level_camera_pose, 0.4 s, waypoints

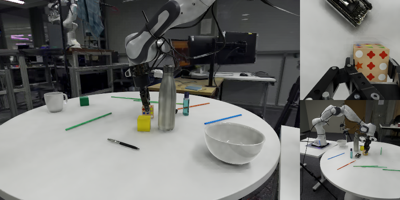R -10 244 814, 20 98 -2, -7 0 -100, 54. Camera 285, 0 24 97, 100 0 0
R498561453520598498493500400054

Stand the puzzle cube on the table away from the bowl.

R498561454520598498492500400014
